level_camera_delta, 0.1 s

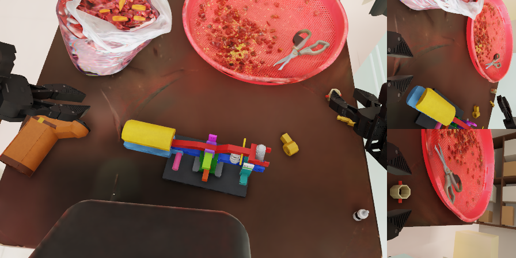R 417 750 485, -10 50 86, 99 0 11, 58. L -261 641 390, 68 67 31, 42 0 -91, 30. Camera 819, 0 89 45, 100 0 0

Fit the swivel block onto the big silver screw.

R499503501500500500501 L500500500500500500501
